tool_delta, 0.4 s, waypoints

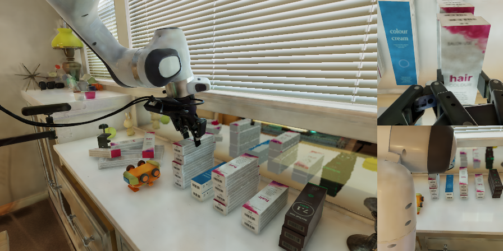R 7 246 651, 17 97 18, -71 0 70, 45. Camera 388, -1 28 96, 100 2 0

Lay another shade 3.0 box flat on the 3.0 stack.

R494499503500498500461
